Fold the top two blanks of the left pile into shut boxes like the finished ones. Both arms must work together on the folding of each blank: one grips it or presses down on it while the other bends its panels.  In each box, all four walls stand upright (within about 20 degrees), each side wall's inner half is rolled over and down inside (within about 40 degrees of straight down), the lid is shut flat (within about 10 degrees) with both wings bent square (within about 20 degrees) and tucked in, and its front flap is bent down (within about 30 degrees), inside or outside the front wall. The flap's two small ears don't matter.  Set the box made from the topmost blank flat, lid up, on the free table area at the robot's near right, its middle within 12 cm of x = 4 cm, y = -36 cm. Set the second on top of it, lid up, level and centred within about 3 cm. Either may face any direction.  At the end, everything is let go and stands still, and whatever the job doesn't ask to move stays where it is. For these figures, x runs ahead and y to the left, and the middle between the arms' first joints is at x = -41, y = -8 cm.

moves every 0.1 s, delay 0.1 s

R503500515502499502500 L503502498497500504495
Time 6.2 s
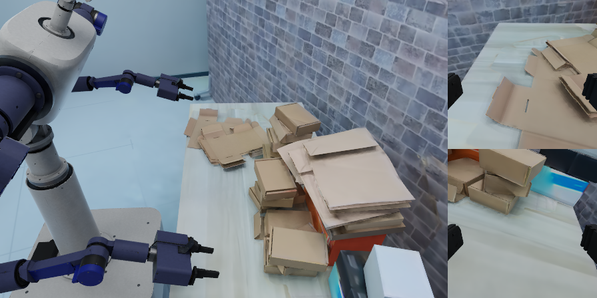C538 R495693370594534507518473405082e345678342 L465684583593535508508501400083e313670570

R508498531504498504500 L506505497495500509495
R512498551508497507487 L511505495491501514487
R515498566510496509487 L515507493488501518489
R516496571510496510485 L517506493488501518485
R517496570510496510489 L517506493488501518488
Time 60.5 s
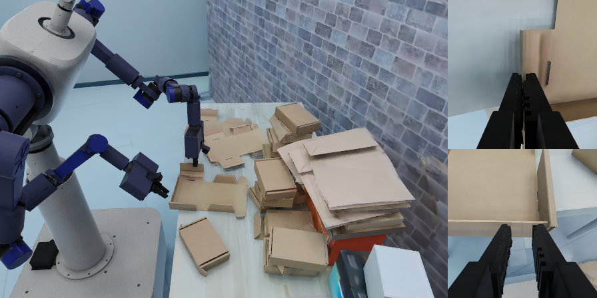C538 R453708445570572497490505401021e350681383 L473709485499598482490482402001e429666566

R525510480508500499500
R506522497e497500493
R500517502500500500476e494498500
R499508500500501500476
R500502500500500500490 L497501493515499498518
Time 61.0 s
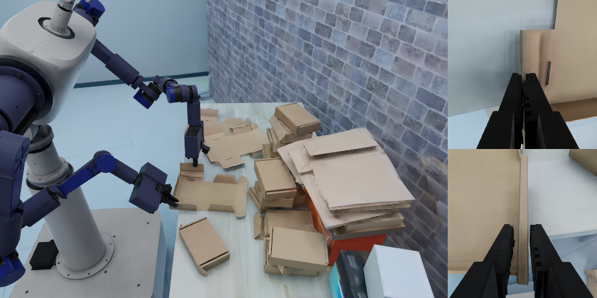C538 R460714440571570501490512401006e352683376 L473709485499598483490482402001e430664562

R500500500500500500495 L495501485530499497518
R500500500501500500496 L497499478519502498519
R500501500501500500496 L499502480507501498510
L499507487499500500500
L499508489492500501500
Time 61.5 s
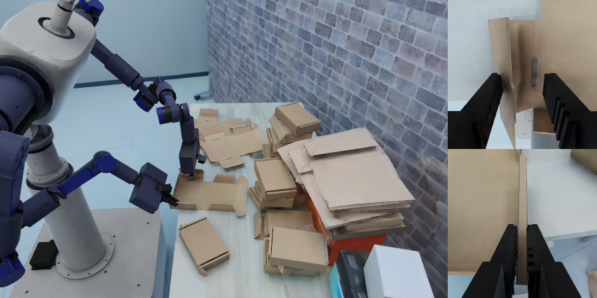C538 R460714440571570502491513401006e351683375 L471712476501600509489509401027e433659548

L500509495492500501500
L499510498493500501500
L500498504491500501500
L501486510490500501500
L502491519489499501500e488515529
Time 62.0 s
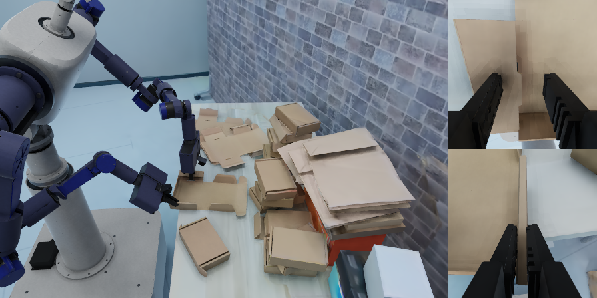C538 R460714440571570502491513401006e351683375 L471711476500600492489492401027e430663555

L502500525489500501500e483518534
L501510516494499501500
L501516505
L499516500
L500514500
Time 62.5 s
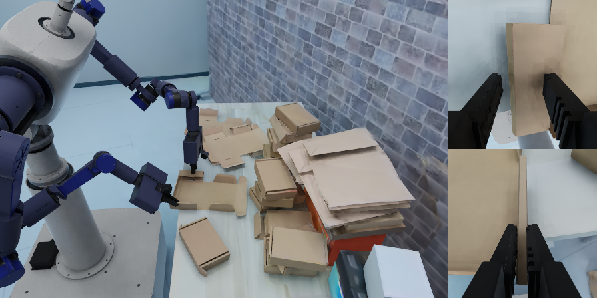C538 R460714440571570502491513401006e351683375 L472715482498598481490481402027e426668564

L499509492500500500511
L498503484500500500511
L498496483
L499490486
L499498490504500499480
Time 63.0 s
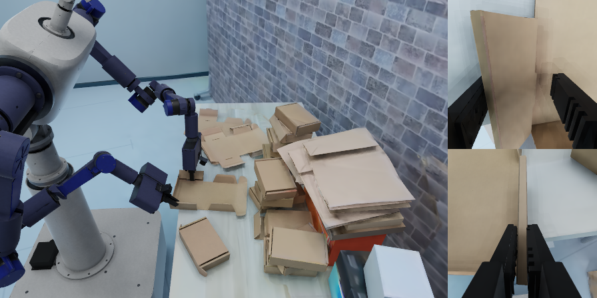C538 R460714440571570502491513401006e352683375 L471717477498598482491482402038e425668560

L500507495508500499480
L500507500505501500472
L501504504501500500479
L500502502500500500492
L500500500500500500495
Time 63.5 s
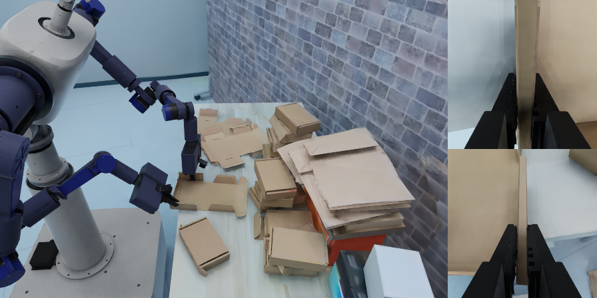C538 R461714440571570502490513401006e352683375 L471719476498599489490489401006e427666556

L501496499500500500515
L500494499500500500515
L500480501500500500514e501499496
L500466502500500500506
L521476500499500500506
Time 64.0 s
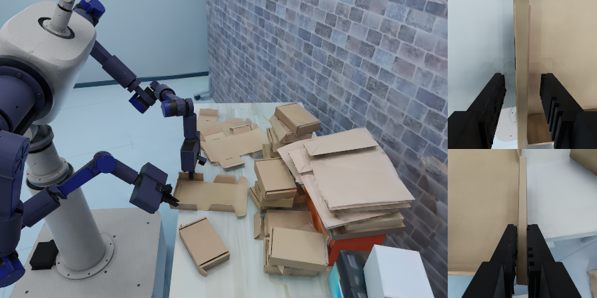C538 R461714440571570502490513401006e352683375 L470711477498599490490489401025e429664555

L543490499497500500500
L548493499497500499505
L547493500497500500500
L548494499497499500505
L549495499497499500500e517476484
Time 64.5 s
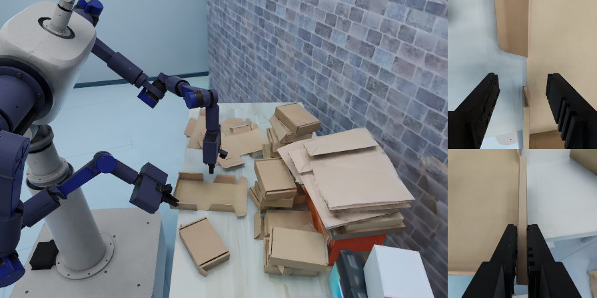C538 R461714440571570502490513401006e352683375 L495708477498599484490484402034e438655551

L534506498e509484484
L520516498
L508511499
L501503500
hold
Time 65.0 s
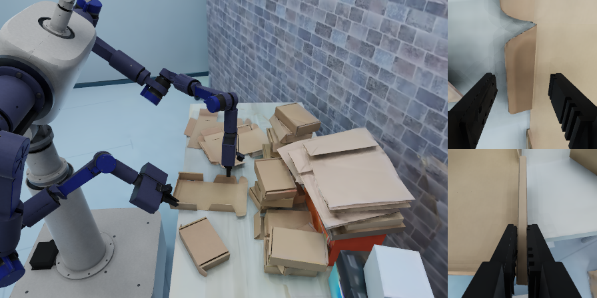C538 R461714440571570502490513401006e352683375 L505711477498598483491482402035e442649546

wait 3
L502508500
L504516500
L502517500
L500515499
L499508495
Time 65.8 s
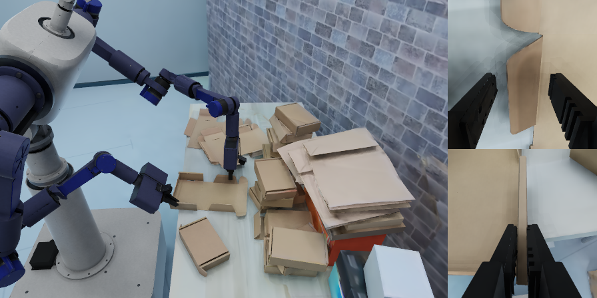C538 R461714440571570502490513401006e352683375 L507717476498598482490482402035e441648544

L499501491
L499496492502500499491
L499493494504500499491
L500495494508500499483
L500497495512500499486
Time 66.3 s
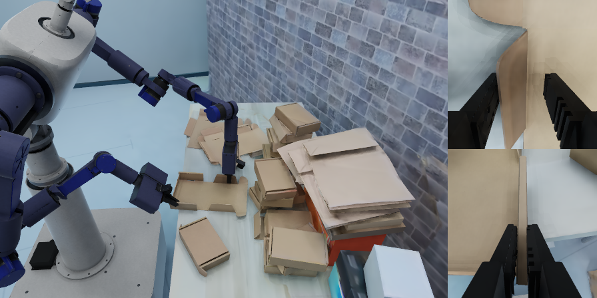C538 R461714440571570502490513401006e352683375 L506717473499599489491489401021e441645537

L500498495515500499479
L500499496516500498483
L500498495508501499500
L500498496
L498493499499500493500
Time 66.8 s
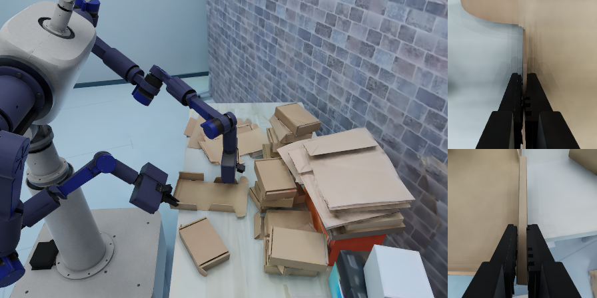C538 R461714440571570502489514401006e352683375 L506717471500600509490509401001e439638525

L497488501499500486500
L493486505498499479499
L491482504497499475499e491540550
L486482504497500473499e486534543
L484481504498500472499
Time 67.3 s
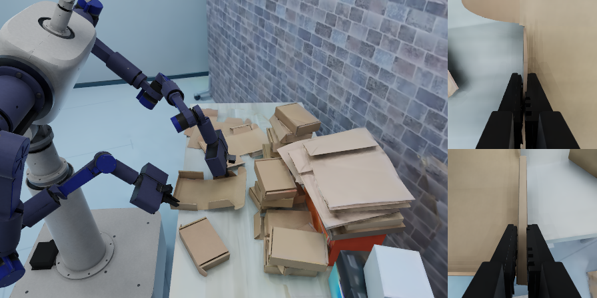C538 R461713440572570502490513401006e352683375 L503707471536593505493508401001e437653543

L482483503497500471499
L480485503497500471499
L479488503497500475499
L481491503498500478499
L489496502499500488515e486512506
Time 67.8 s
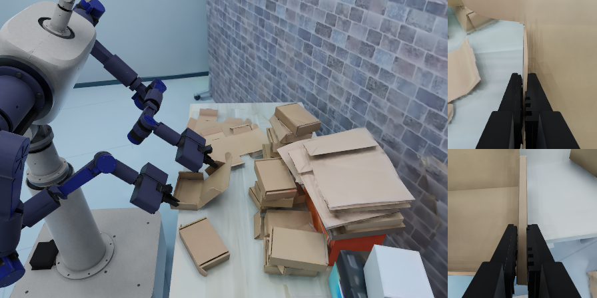C538 R461714440572570502490513401006e352683375 L492697472581559500497505400001e428666557

L496499501499500497515e491507501
L491486498499500508500
L486472496500501515500
L501469491499502524493
L518470490499502532493
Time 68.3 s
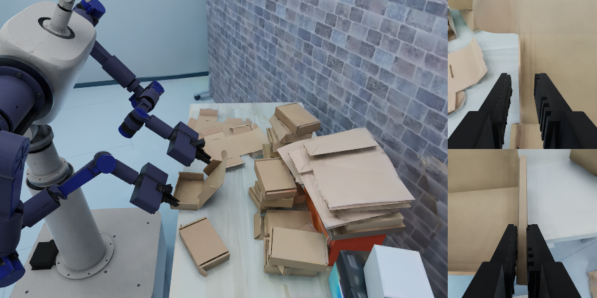C538 R461714440572570502490513401006e352683375 L488691472571571499494504400013e427665554

L524470488498502533489
L523472487499502533492e530452458
R500499500500500502496 L534486484501501533500e531435452
R501497500500500503496 L542498481502500528500
R501498501e502500504 L524496490501500513500e515450473
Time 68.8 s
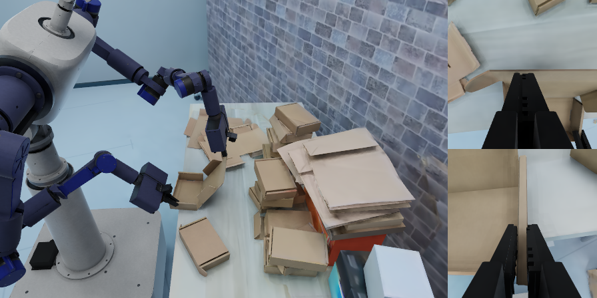C538 R460713440570571502490513401006e352683376 L507682465510599500490501401000e443639533

Re501500502 L505494496e506485498
L505500498500500504500
Re500500501 L505501499500499504500e504483494
Re500500501 L501499499e504492503
Re500500500 Le504495505
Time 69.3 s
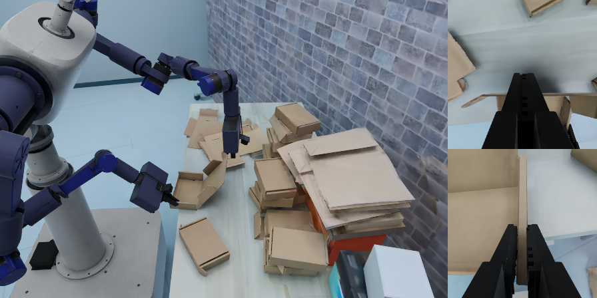C538 R461713440570572502490513401006e352683377 L508681463504600499490499401000e447625526

Re500500500 Le504496505
R500499500500500502496 L503522499500500503500
L503522499
L499505499
L500500499
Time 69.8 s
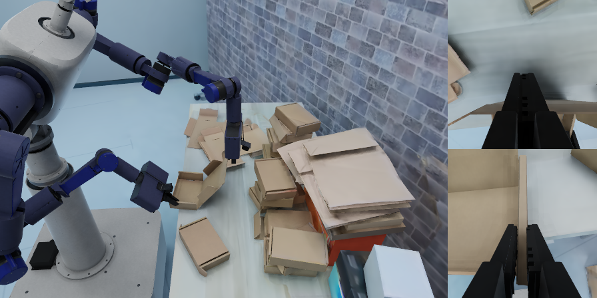C538 R461713440568573502490513401006e353683377 L509686463502600499490499401000e447624525

L500500500
hold
hold
hold
hold
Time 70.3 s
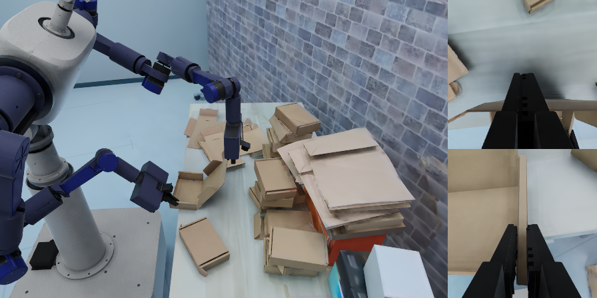C538 R460713440568573502490513401006e353683377 L509686463502600499490499401000e447623526

hold
Le507490508
Le514478515
L503499503e515473515
L503499503e511476511
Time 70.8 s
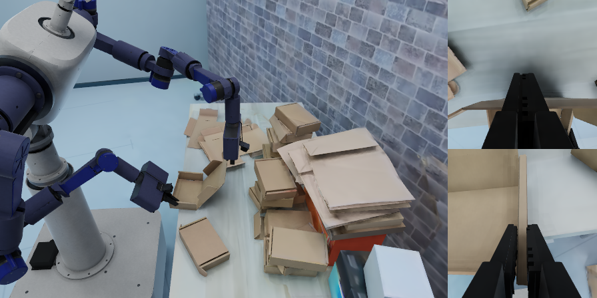C538 R460713440568573502490513401006e353683378 L508687462501600499489499401000e450619528

L506498504
L509498505
L508499505
L505499504
L502500502
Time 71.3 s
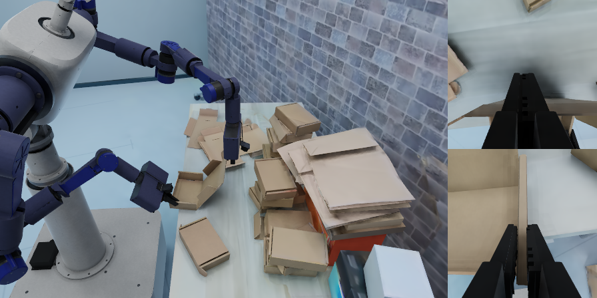C538 R460713440568573502490513401006e353683378 L508686462501600499490499401000e452615530

hold
hold
hold
hold
hold
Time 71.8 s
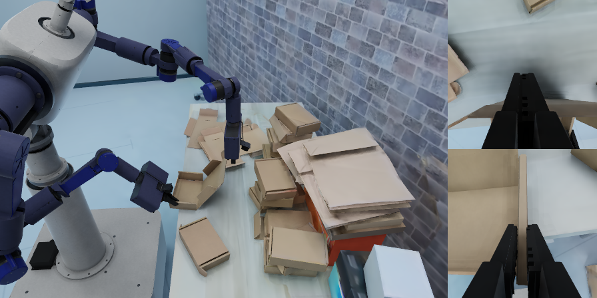C538 R460713440568573502490513401006e353683378 L509686463502600499490499401000e452614530

R501499499 L501512500501500501500
R501498499500500501496 L501523499501500502500
R507499499 L487522500
R513500498 L474519501
R519499498 L477506504
